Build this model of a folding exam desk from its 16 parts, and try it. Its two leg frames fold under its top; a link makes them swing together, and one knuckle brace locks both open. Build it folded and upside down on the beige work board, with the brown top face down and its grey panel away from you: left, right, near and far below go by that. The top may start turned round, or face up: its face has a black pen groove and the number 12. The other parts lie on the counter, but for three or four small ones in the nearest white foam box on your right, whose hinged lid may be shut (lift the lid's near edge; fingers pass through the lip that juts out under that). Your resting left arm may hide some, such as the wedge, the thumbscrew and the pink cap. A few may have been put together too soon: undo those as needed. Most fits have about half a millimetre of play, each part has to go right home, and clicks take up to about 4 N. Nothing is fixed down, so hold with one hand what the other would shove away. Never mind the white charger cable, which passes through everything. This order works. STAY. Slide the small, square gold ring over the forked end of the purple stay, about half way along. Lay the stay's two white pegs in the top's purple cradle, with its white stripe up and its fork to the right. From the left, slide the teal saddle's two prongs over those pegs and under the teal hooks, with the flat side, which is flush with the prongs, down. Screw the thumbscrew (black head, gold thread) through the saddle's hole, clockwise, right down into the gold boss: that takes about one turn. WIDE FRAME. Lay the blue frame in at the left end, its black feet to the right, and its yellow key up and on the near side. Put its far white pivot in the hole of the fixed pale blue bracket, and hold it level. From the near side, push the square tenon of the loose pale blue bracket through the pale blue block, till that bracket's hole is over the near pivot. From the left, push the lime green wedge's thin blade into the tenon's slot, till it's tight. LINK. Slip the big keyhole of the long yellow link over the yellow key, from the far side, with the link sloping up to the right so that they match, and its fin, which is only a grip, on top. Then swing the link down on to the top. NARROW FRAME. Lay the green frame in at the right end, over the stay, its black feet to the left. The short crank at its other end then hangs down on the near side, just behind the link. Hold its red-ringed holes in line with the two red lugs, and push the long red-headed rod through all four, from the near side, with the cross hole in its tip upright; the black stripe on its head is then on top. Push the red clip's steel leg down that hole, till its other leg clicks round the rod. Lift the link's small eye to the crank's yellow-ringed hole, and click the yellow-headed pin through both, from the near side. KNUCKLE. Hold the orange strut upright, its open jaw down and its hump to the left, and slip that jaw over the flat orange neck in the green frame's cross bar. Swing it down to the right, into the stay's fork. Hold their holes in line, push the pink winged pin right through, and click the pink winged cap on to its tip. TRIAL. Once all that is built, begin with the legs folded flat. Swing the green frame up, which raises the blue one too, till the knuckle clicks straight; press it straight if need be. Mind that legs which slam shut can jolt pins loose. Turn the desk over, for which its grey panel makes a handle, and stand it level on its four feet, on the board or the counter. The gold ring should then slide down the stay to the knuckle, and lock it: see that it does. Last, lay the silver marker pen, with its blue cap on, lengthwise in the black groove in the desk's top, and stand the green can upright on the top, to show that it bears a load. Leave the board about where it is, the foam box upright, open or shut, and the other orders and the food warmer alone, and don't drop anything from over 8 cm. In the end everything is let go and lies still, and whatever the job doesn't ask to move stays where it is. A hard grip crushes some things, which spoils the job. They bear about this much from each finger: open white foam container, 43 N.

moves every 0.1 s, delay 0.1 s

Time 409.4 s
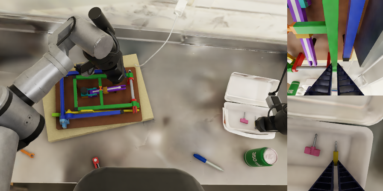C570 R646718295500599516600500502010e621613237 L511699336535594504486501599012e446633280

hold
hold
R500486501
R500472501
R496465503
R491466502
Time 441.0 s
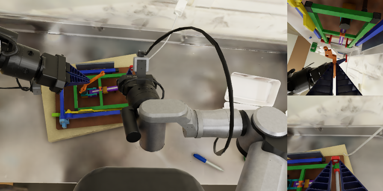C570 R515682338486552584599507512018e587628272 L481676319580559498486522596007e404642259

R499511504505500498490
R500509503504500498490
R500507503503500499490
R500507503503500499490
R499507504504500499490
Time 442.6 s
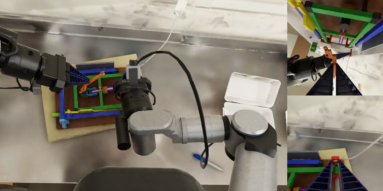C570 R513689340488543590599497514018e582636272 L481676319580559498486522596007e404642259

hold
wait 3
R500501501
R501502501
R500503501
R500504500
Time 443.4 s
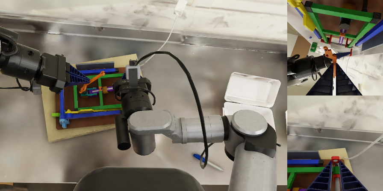C570 R513690340488543590599497514018e582636272 L481676319580559498486522596007e404642259

R500506500
R501508500
R501508500
R501507501
R501507501
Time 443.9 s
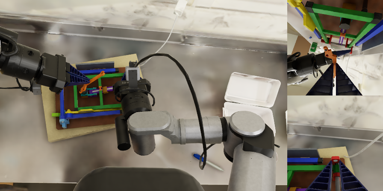C570 R513693340488542590599497514018e581637271 L481676319580559498486522596007e404642259

R501508500
R501508500
R501508501
R501506500
R500500500
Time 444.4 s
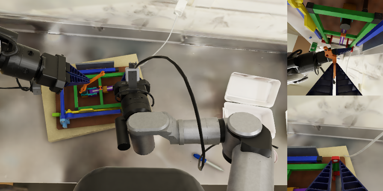C570 R513695341488542590599497514018e581639271 L481676319580559498486522596007e404642259

R500500500500500500490
hold
hold
hold
hold
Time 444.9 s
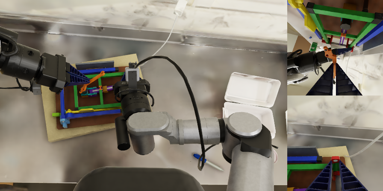C570 R513695341488541590599497514018e581639271 L481676319580559498486522596007e404642259

R500502500
R500504500
R500503500
R501503499
R501503499
R501503499
R501503499
R501503499
R501503499
R501503499
R500502500500500500514
R500501500500500500514
R500500500500500500512
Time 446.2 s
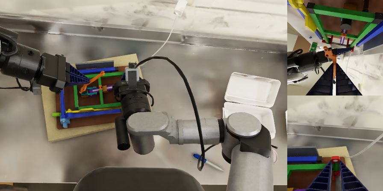C570 R513695341488541590599497514029e581639271 L481676319580559498486522596007e404642259

hold
R502492487
R504484474499500501500
R502489480
R499473493495499507500
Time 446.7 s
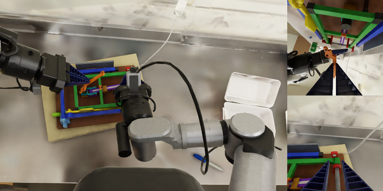C570 R514690334487543589599500514031e586635270 L481676319580559498486522596007e404642259

R500453499491499513500
R497436502492498516500e529468497
R497438500491498516500e527470494
R498439500490499517500
R497437501491499516500
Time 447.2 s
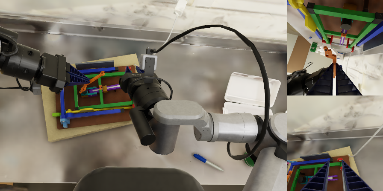C570 R513666334473553580595528513031e595623269 L481676319580559498486522596007e404642259

R488442494491499515500
R478447486490500515500
R473468481491500513500e491498507
R473486481493500510500e487510508
R472499476492499510500
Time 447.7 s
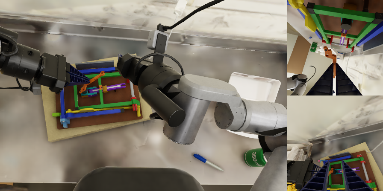C570 R501646326458558570584554506031e596615269 L481676319580559498486522596007e404642259

R482497485495499506500
R486510487494499506500
R483520487493500509500
R482526484492500509500
R489516490495500504500
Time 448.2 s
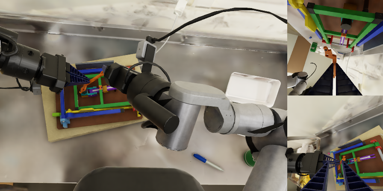C570 R492653319450559563576565500031e594622270 L481676319580559498486522596007e404642259

R496515496496500503500
R500517500496500504500
R502520500495500504500
R502515501497500503500
R501512501497500503500e503513493
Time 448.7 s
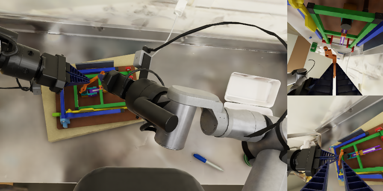C570 R492661318445559559571570496031e595628267 L481676319580559498486522596007e404642259

R501510501498500502500e502512495
R500508500498501502500
R500507500498501502500
R500507500
R500507501498500502500
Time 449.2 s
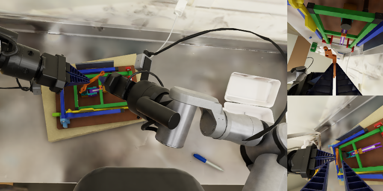C570 R491665318443559557569573493031e596632265 L481676319580559498486522596007e404642259

R500505500
R501503501
hold
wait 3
R497503504501500499491
R493506507501500499491
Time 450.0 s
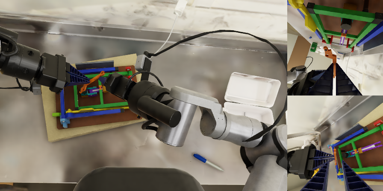C570 R491667319443559557568573493026e596633265 L481676319580559498486522596007e404642259

R492507506500499499494
R495505505
R496504504
R495504503
R495504504
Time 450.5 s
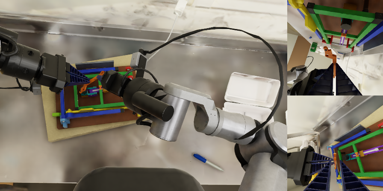C570 R488669322443560557569572493022e593635266 L481676319580559498486522596007e404642259

R496504504
R497503503
R497503502
R498501502
hold
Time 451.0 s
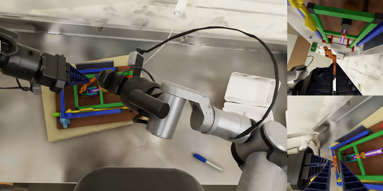C570 R487671323443560557569572493022e591635267 L481676319580559498486522596007e404642259

hold
hold
hold
R499500500500500500477
R499500500500500500477
R500500500500500500490
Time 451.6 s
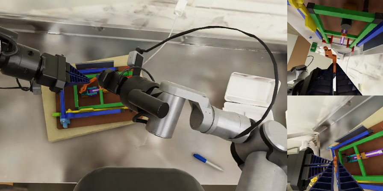C570 R487670323443559557569572493005e591635267 L481676319580559498486522596007e404642259

R500500500500500500495
R500500500500500500495
R500500500500500500495
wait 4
L500500500500500499527
L500500500500500499527
L500500500500500500520
hold
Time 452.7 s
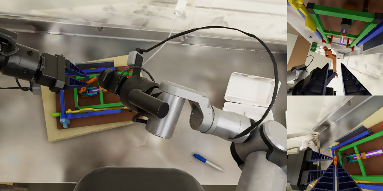C570 R487670323443559557569572493005e591635267 L481676319581559498486522596033e403642258

hold
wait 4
L496497500
L491493500
R500499499497500503495 L486488499503500498500
R500498497493499505495 L484486498507500497500
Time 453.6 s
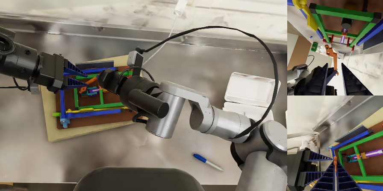C570 R486670322441559555567573493005e592635267 L478673319582558498487521597033e402642257

R503497499491499506495 L485488494509500496500
R503495500491499507495 L487487493510500495500
R503494499489499508495 L488488492511500495500
R503495498488499508495 L488488492512500494500
R503494499487499509495 L489489490513500494500
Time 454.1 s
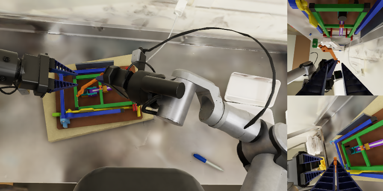C570 R486668320430560539556580478005e595633265 L472666315588548509490500599033e396644246

R503494499486499510495 L490490490513500494500
R504494500486499510495 L492490489514500493500
R504494499485499510495 L494490490514500493500
R504494498485499511495 L496492490514500493500
R503494497485498511495 L497492491515500492500
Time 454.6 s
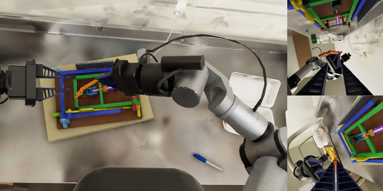C570 R487664317417552521541582459005e596636263 L469661310593532518489475596033e395651235

R503495498484498510495 L499494492515501492500
R502494498484498510495 L500493493515501493500
R502494498485499510495 L503493494514500493500
R503494498486499510495 L504494495513500493500
R503495498486498510495 L506494496512501493500
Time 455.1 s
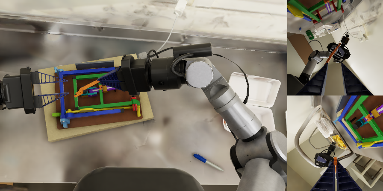C570 R488661315408539505528575440005e593641263 L470657307597513523486452587033e399659229

R502495498487498509495 L507495497512500493500
R502496498489499508495 L507496499510500494500
R502496499491499506495 L507496499508500496500
R501498499493500504495 L506496500506500497500
R500497499495500504495 L505497500505500497500
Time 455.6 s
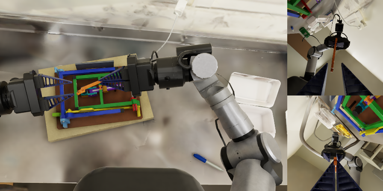C570 R488659314404528498522567429005e589645262 L474655306597501523482441579033e405664227

R501498499495499504495 L505497501505500498500
R501498499495499504495 L506497501504500498500
R501498500496500502495 L505498501503500498500
L502500500
hold
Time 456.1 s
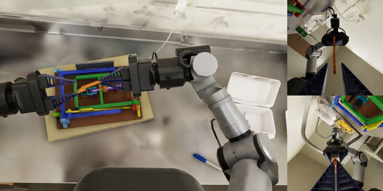C570 R488658313403523495519563425005e588646262 L476654306597496523480437575033e407666228

hold
hold
L506500501499500500490
L511499502499501500490
L513499501500501499494
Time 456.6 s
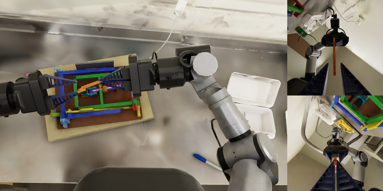C570 R488658313403523495519563425005e588646262 L479654306597496522480438576024e408666228

L509499501
L507500501
L507499501
L508499501
L507499502
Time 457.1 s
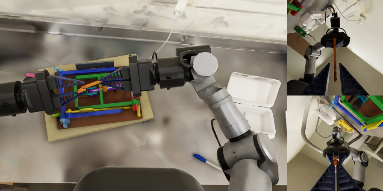C570 R489658313403523495519563425005e588646262 L482654307597496523480438575024e410667229

L506499502
L505499501
L503500500
hold
hold
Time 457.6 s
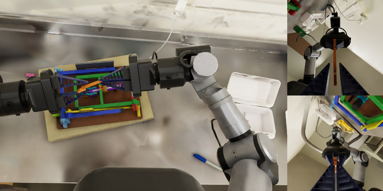C570 R489658313403523495519563425005e588646262 L484654307597495522480438575024e410667229

hold
L501500500500500500476
L501500500500500500476
L500500500500500500488
L500500500500500500495
L500500500500500500495
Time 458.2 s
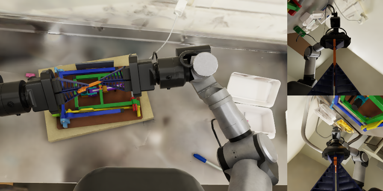C570 R489658313403523495519563425008e588646262 L484654307597495522480438575005e410667229

L500500500500500500495
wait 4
R500500500500500501525
R500500500500500501525
R499501500500500500518
hold
hold
hold
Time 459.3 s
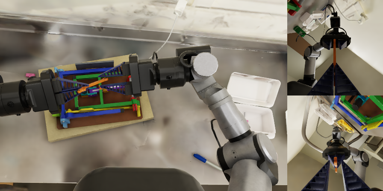C570 R489658313403523495519563425028e590646260 L484654307597495522480438575005e410667229

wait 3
R515496501
R529493502
R523501495500505496500
R510511485499509492500
R497516472499510491500 L501506504495501504495
R491519470499511490500 L502511507489501509495
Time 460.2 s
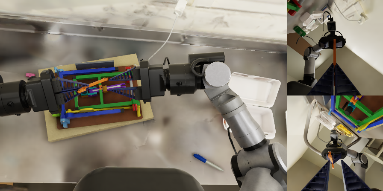C570 R496661309406532506515560422028e599644254 L484655308598498522481440578005e409666230

R491514474500507493500 L500509506492500507495
R491513475500508494500 L501508505493500507495
R491518474500512493500 L501512507489500509495
R492514474500508495500 L501508506493500507495
R491513473500508495500 L502509505492499507495
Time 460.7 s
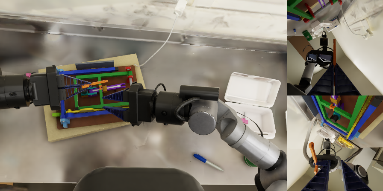C570 R491670298414545525507558418028e608642245 L485660311596518521489453588005e404661236

R490517474501513494500 L501512507489499509495
R489513473501510496500 L501508505493500507495
R493506482500507499500e493527482 L501510507492499508495
R497498492e497511492 L501514508488497510495
L501514510488497511495
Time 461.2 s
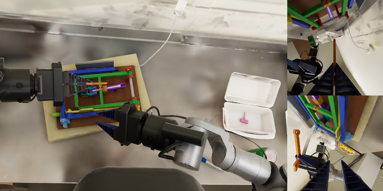C570 R488675291420549534500558419028e608646241 L486667315591537519493469595005e401654242

L501515509488497512495
L501515510487496512495
L501514509488496512495
L501513508489497511495
L500511507491497509495
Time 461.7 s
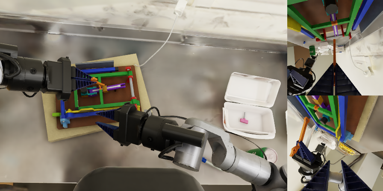C570 R488674290420549534500558419028e608646241 L487673319581557515491488599005e400648250

L499509506493497507495
L499505504497498504495
L499505504497498504495
L499506504495497505495
L500506504495498505495
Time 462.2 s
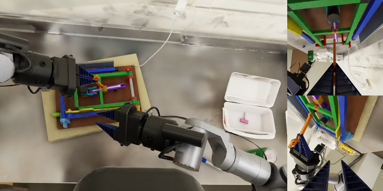C570 R488674290420549534500558419028e608646241 L487677321574566512487496599005e402644256

L499506504496498505495
L500506504496498505495
L500503502498499503495
hold
hold
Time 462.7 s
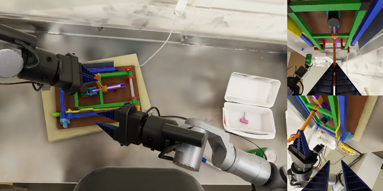C570 R488674290420549534500558419028e608646241 L487679322570571511485500599005e404642259

hold
L500501501
L501501501499499500495
L501503501
L501506501
L500505500
L500502500
